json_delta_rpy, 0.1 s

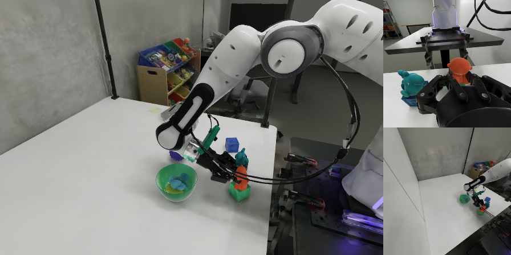R 377 7 90, -94 6 -33, 8 99 -7, 40. Camera 355 572 641, 29 -79 -53, -94 -35 0

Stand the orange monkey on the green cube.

{"arm": {"position": {"x": 0.7, "y": 0.2, "z": -1.1}, "rotation": {"roll": -0.1, "pitch": -0.1, "yaw": 0.0}, "grip": 0.88}}
